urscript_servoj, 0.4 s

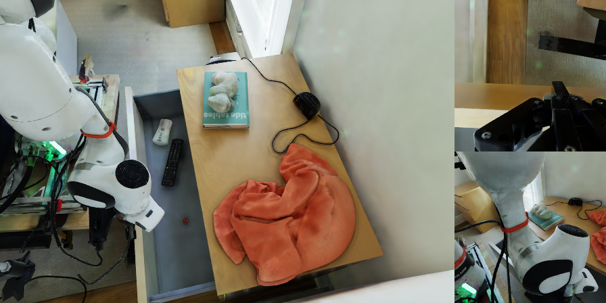R joints -41 26 -11 -149 -40 165 -21, 205 -299 -58, -28 -8 -96, -16 99 -4, 1. Camera 479 -539 843, 4 47 -88, 100 -6 1
servoj([-0.7116, 0.4561, -0.1909, -2.6078, -0.7010, 2.8880, -0.3614])
rq_move(253)

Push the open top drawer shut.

servoj([-0.8114, 0.4600, -0.0478, -2.6159, -0.6275, 3.0913, -0.3973])
rq_move(255)
